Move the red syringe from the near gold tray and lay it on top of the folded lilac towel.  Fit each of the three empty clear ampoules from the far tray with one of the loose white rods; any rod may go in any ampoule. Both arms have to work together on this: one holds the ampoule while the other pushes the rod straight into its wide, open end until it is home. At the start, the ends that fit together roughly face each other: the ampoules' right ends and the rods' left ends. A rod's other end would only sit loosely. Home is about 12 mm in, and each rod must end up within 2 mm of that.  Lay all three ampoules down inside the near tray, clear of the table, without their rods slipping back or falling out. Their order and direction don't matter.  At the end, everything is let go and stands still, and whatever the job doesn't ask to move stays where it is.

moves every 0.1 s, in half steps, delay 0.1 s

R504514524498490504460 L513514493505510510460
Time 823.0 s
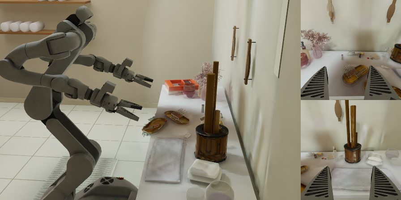C520 R489655633593536492490504401120e331604666 L503655758593535490490496401119e343607778

R509530547497482506460 L525528485512520521460
R512536559495478507460 L534526476514524523460
R513538563497478508460 L537522474514526523460
R515538563497476508460 L539522474512526523460
R514536561497476508482 L541518474514526521466
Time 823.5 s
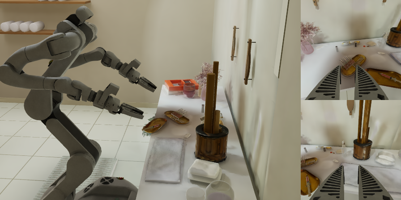C520 R491662645591541505505501400034e332609660 L508664756581555480474503404035e358621789

R514536561495476509500 L542518478514526521482
R513536563495476509500 L542522481514526517495
R508522537498486504500 L531510493511514513500
R510522535498486504500 L526514499514512517500e637408634
R511532551497482506500 L528526495519518526500e678372640
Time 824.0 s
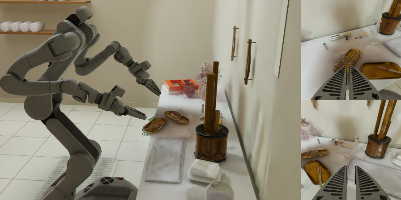C520 R494670659586547520524499403023e337620650 L516670749567568470455505411005e395627810

R512536561495478509500 L538534498523526532500e714358626
R512536559495476509500 L549536503528530535500e738340602
R514536559495476507500 L558534516532530537500e739328569
R514536559495478507500 L570524533533526531500e718336531
R514536557495478509500 L583508540528522521500e681366497
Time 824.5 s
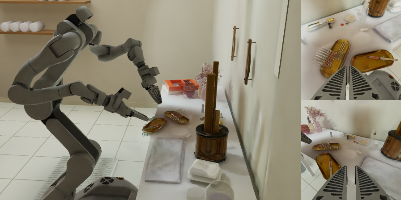C520 R496678673578553533540498409023e346630642 L517682741541585467436501423005e427609825

R516536555495478509500 L581500524522522518500e654394476
R518534554495478507500 L579498510520522518500e648404458
R518534554495476507500 L581498502518524518500e649400442
R511520529496486502500 L571484505513516511500e606416457
R512518523496488502500 L570482501513516509500e599424447
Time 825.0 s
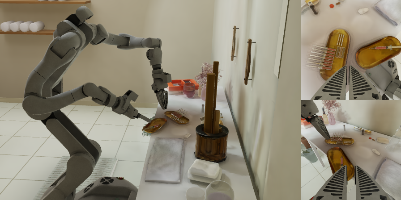C520 R499687687566560545557499418023e362640633 L524692743514596476422496438005e462588818

R508522535498486504500 L572480492511516507500
R510522533496486504500 L560480482507514505500
R506512517498492502500 L531488485502508504500
R507510513498494502500 L521496490502506504500
R504512518498494504500 L517506494505508508500e536464462
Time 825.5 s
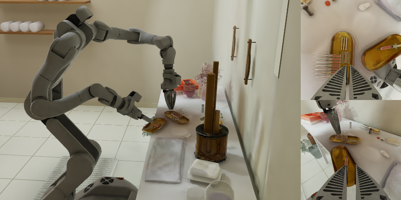C520 R500691693561562550564499423023e369644631 L533691742505598481417494445005e477578808

R504512518498494504500 L517502490503508506500e538458460
R503510514498494502500 L533486488502506500500
R501510512 L523492490502504502500
R501510510498496502500 L515500492502504502500
R503508508498496502500 L511502493502504502500
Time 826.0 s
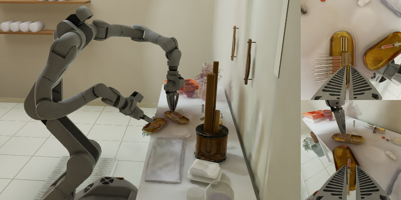C520 R501693698557564552568500427023e374646630 L535693741498599485414491449005e484572800

R503508506498496502500 L510502495502504504500e519470472
R501510508500496502500 L510502495502504504500e519466468
R499508506 L519488490
R499502506 L511490491
R499498506 L500498496
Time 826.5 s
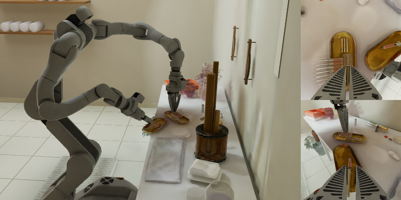C520 R502695698555565553569500428023e377647629 L537694740496599487413490451005e487568795

R498498504
R498500504
R498500504
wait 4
R507510511500502500500 L504500496
R514520519500504500500 L505502493
R522518514498506498500 L505502491
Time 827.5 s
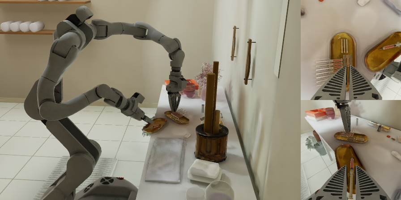C520 R502697702555565553569501428023e378647631 L537694739496599486413490451005e487568794

R521514510498506498500 L503502492
R519510506 L501502494500498500500e505482489
R514508503 L500502496e505478489
R512508499 L515492494
R510508499 L513494491
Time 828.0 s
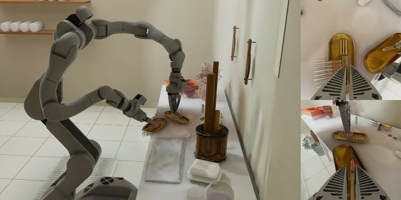C520 R504700704556565552568501427023e379648634 L538694738496599486414489451005e489566791

R508510499 L507500491
R508510499 L505500491498498500500
R508510497 L503500492e505486487
R508506497 L502502496e505482485
R508502495500504498495 L514494495
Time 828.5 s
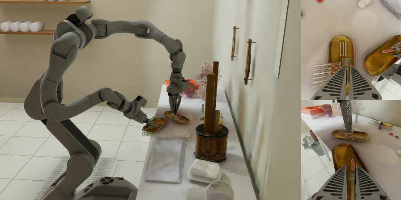C520 R505702705556565552568501427023e379649634 L537695736495599485414488450005e489565790

R508498495500504498495 L510494497
R502500496500502500492
R501502494498502500493
R501502494498502500495
R502502496498502500495
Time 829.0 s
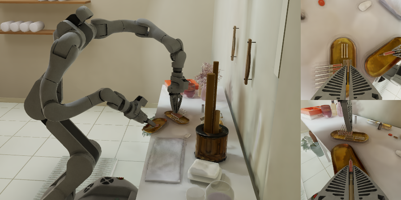C520 R506702704557564551567500426009e379649635 L539695736496599485414489450005e490563789

R500502498500500500495
R498502500500500500495
R498500500500500500495
R500500498500500500495
R500500498500500500506
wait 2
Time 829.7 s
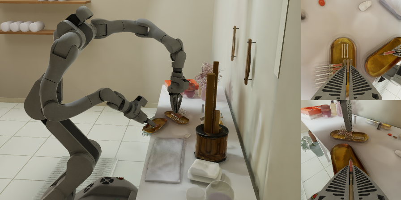C520 R506702705557564551567500426008e379649635 L539695736496599485414489450005e490563789

hold
R503472490 L501502494
R506444481502496500500 L505504489
R508436483 L505506487
R516456464502496496500 L505506487502500498500
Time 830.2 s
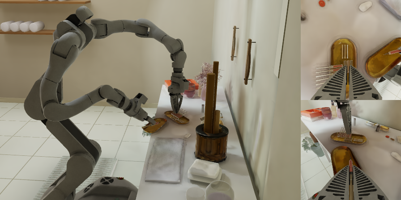C520 R506694701556564552568500426009e381648632 L540695735496599486414490450005e490563787

R522474445502496496500 L505506485e506492481
R522484439502494498500 L503506488502500498500e506490479
R518492442 L514498484
R522492437502496498500 L512500485502500496500
R524492439502496496500 L507504487504500496500
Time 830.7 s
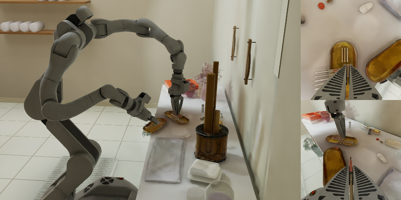C520 R512690686556562555570500429009e385647624 L542696732499599487414493450005e492563784

R522498437502494498500 L503506488
R519500436502494500500 L501508488502500498500
R523498435502496498500 L503508488e506492481
R526496437502496496500 L501510488502500498500e506490479
R525498435 L514500482501502494500
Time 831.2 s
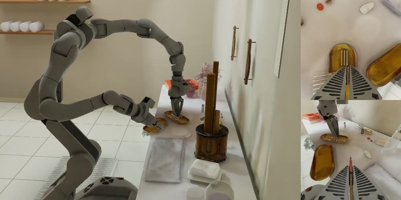C520 R517690669554561558573501431009e388645616 L542698730501599489414496449005e493563781

R525498435502496498500 L510502485501502494500
R526498437502494498500 L505508489
R528498437502496496500 L501510488502500498500
R524498443502496496500 L501510490
R518498460 L499510494e504496483
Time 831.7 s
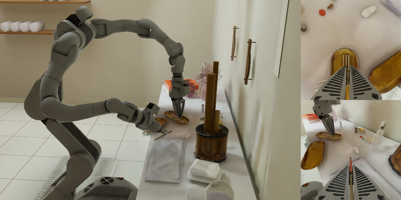C520 R521691654553560560575501433009e392643611 L544699727505599490413500450005e493563779

R517502470 L498510498e503494486
R514508476 L507502493
R512510481502498498500 L506502495
R509508487 L502504498
R507506491 L500506498
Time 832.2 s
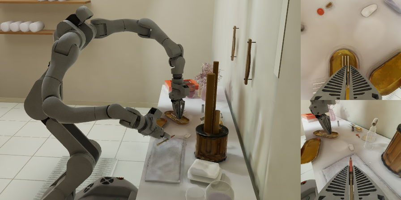C520 R524693647553559561575500434009e395642610 L544700727505599491413500450005e494562776

R506506495502496498500 L500506500
R506506495 L500506500
R506504495 L500506500
R506504497 L498506500
R504504498 L498506500e501494492
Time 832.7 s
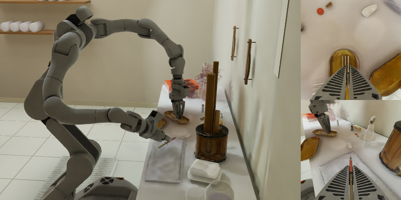C520 R525695644553558562576500435009e397642609 L544701727505599491414500450005e494563776

R504502500 L500506500e501492490
R502500504e503494490 L507496493
R503498506e503494490 L506496495
hold
hold
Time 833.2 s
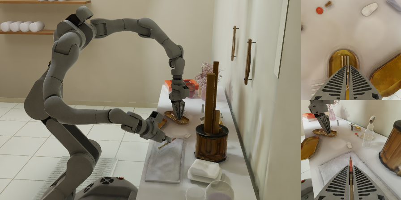C520 R525696643553558562576500435009e397641608 L544702727505599491413500450005e494562775

R502500504
R502500504
hold
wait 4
R500506500 L500502498
R500512500 L500504498502500498500
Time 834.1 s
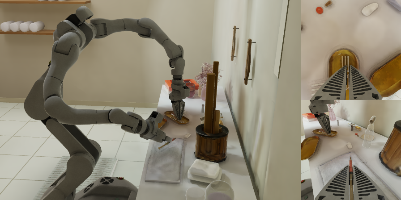C520 R525696644553558562576500435009e397641608 L544702727505599491414500450005e494562775

R500512500 L500504500
R500510500 L496506498
R500512498 L494508499
R500512498 L496508500
R500510498 L498508500
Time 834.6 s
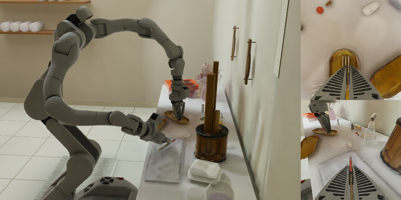C520 R525699644553557563576500435009e398642609 L544703727506599492414501450005e494563775

R500506498500500500519 L498510498
R500502498500500500519 L498512500
R500502498498498500512 L500508502
L500504504
L500504504
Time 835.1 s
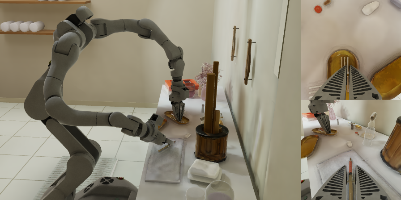C520 R526699644553557563577500436026e398642609 L544704726506599491414500449005e494563774

L500504504
L500504502
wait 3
L500502502
L500504502
L500504502
L500504502
L500504502
L500504502
L500504502
L500504502
L500504502
L500504502
L500504502500502500495
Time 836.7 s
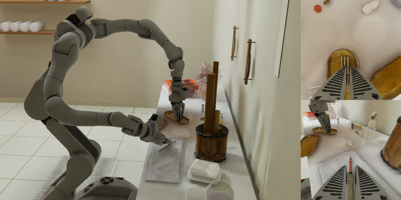C520 R525699644552558563577500436026e398642609 L544704726506599491414501450005e494563774

L500504502500502500495
L500504502
L500504502
L500504504
R502470504495494490500 L500496504500500500504
R503440508490486481500 L500490504
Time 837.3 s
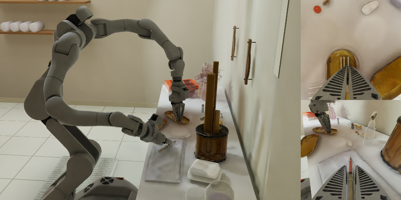C520 R526699644552558563577499437026e398642608 L544704726506599491413500450002e494563774

R500440504490486483500 L500488502
R507464527490486483494 L498486500500506500500
R516476553488484479494 L498484500500510500500
R518480552490486481492 L502486500500510500500
R524484554490486481500 L502484498500510500500
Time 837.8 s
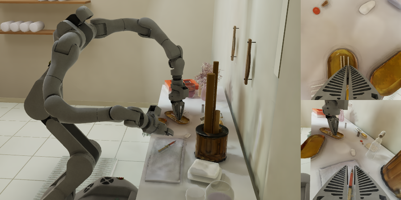C520 R527689652553555564584479450017e398641607 L544702727505599491411500455002e494561775

R527492564490484479500 L500484498500514500500
R524490556492486481500 L502486496500512500500
R526492552492488479500 L499484494500512500500
R527500562490486477500 L498484496500514498500
R522498556492486481500 L500486496500512498500
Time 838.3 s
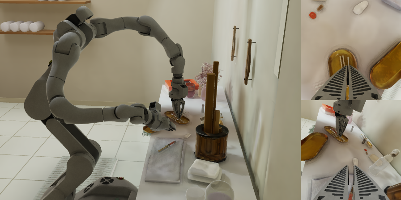C520 R532690668553553566585460465014e402643610 L543699727504600491406501465002e494558775

R526496552492486481500 L498486496500510500500
R528500559490486479500 L498484496500512500500
R526498554492488481500 L498486496498512500500
R528496553492488481500 L500490496498506500500
R529500563490484479500 L500494498
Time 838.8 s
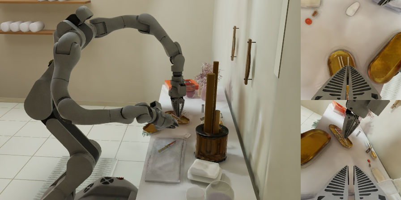C520 R537692681552551568581445480014e408645613 L542697727503599490404500472002e493556775

R526496556492486481500 L500496500
R528496553492488481500
R527502564490486479500
R524498558492486481500
R526494556492486481500
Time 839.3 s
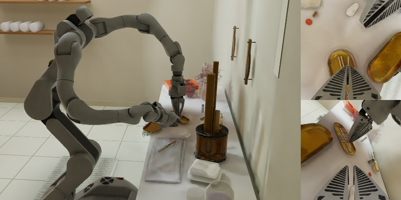C520 R541695696551550571572431497014e415646618 L543696726503599490404500472002e493556775

R524498556492486481500
R522496556494488481500
R517494532497494488500
R511496529497494492500
R509500529497494490500
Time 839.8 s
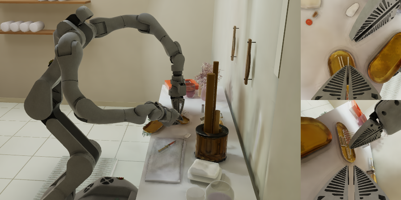C520 R544696705550548572564423507014e421646622 L542696726503599490404500473002e493556775

R507498529497494490500
R506498523497494492500
R506496521499496494500
R506494517499498494500
R506496515499498494500
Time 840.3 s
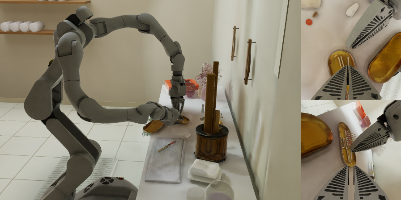C520 R545697711549548573558420514014e424646624 L542696726503599490404500473002e493556775

R506496515
R503496514500498496500
R503496514500496496500
R503496512
R505494508
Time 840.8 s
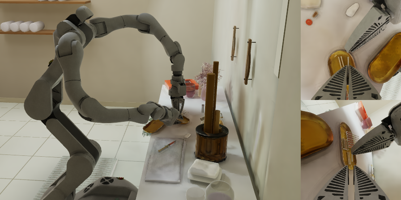C520 R546698713549548573556419516014e425646625 L542696726503599490404500473002e493556775

R503494506
R502494504
R502494504
R502496504
hold
hold
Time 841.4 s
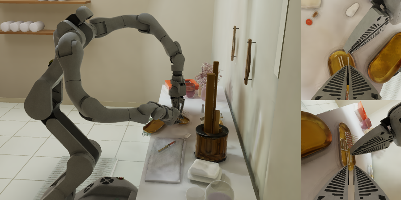C520 R546697714549547573555418516014e426647626 L542696726503599490404500473002e493556775

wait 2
R497500510
R494500519
R492500521
R493502511
R493504509
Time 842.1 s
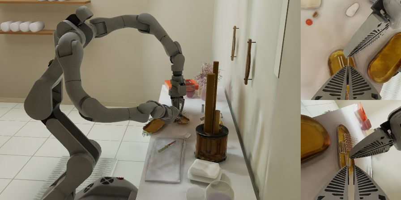C520 R545696718549546574555418515014e425647627 L542696726503599490404500473002e493556775

R495506509
R493506511
R493506511
R493506511
R493506511
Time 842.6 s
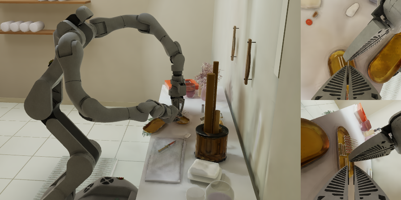C520 R545696720549546574555418515014e425647628 L542696726503599490404500473002e493556775

R495506507
R496506502498500500495
R496506498498502500495
R498504498500502502494
R498502498500500502495
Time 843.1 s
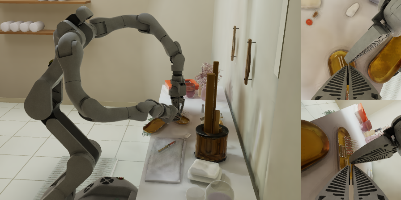C520 R544697721549547573555418516003e424648628 L543696726503599490404500473002e493556775

hold
hold
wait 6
L500502498500500500514
L500502498500500500511
L500500500500500500508
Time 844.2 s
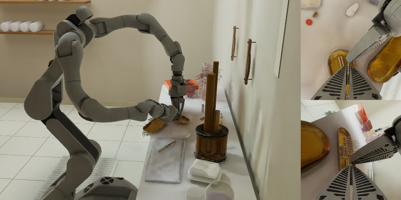C520 R544697721549547573555418516002e424648628 L542696726503599490404500473011e493556775

hold
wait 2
R504500483 L502508502500488500500
R509500471 L502516502500480500500
R511502469 L499520506502478500500
R506500483 L497514506502488500500
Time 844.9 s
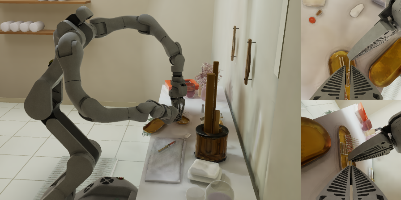C520 R545697718549547573555418516002e425647627 L543698726505599490407501464012e493557775

R505498487 L497510506500490502500
R505498485 L498510504500488502500
R506500483 L501510506500488500500
R507500487 L498510504500492500500
R505498489 L496508504500492500500
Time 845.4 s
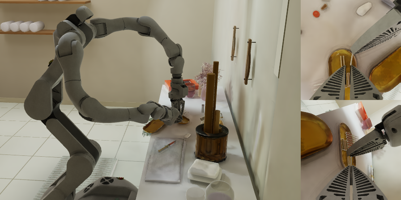C520 R546698713549548573555418516002e426646625 L543700727506599491410501455012e494560776

R505498489 L498506502500492502500
R505498489 L498508504500492502500
R505498491 L498506500500492500500
R504498496 L496504500
L496502502
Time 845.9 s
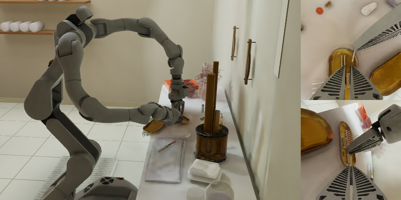C520 R546697711549548573555418516002e426646624 L544701727506599491413501450012e494561776

L494502501
L496502500
L496502500
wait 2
L498500500500500502495
L498500498500500502495
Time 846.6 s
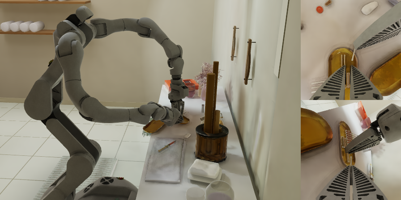C520 R547697711549547573555418516002e426646624 L543702727505599491413500450009e494562776

L502500500500500500495
hold
hold
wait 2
L502504502
L502508502
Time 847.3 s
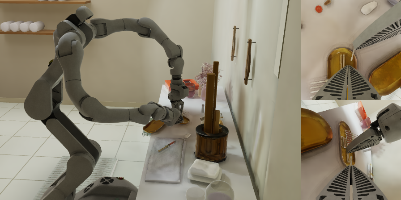C520 R547697711549547573555418516002e426646624 L543702727505599491413500450000e494562777

L495506513
L490504519
L487500530
L488496535
L486496538
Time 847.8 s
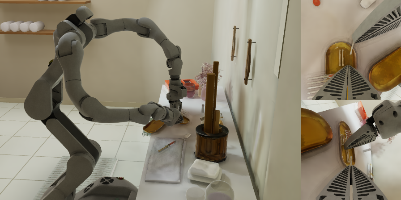C520 R547697711549547573555418516002e426646624 L539703732505600491413500450000e492562781

L486496536
L492488523
L499482512
L498484516500500500512
L492490523500500500512
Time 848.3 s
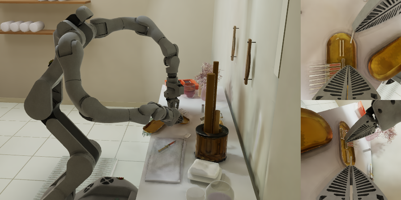C520 R547697711549547573555418516002e426646624 L537702737505599491413500450001e490560787

L492492523500500500510
L494494519
L495496515
L495498513
L497498510
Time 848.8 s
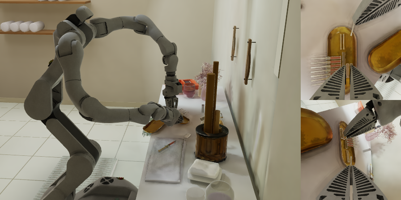C520 R547697711549547573555418516002e426646624 L534701742504599491413499450012e488559791

L497498510
L499498508
L499498506
L500498504
L502498502
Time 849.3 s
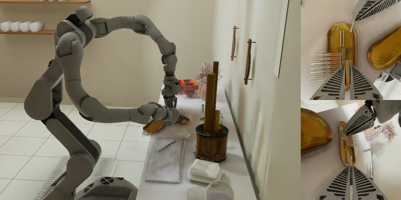C520 R547697711549547573555418516002e426646624 L533701744504599491414499450012e487559793

L504498500
L504496500
L504496500
L504498500
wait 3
L500502502
L500504502
L500508500
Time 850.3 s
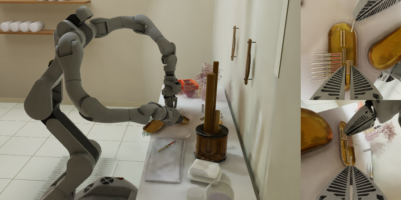C520 R547697711549547573555418516002e426646624 L534701744505599491413500450012e487559793

L500512500
L498514500
L498514500
L500514500
L498510502
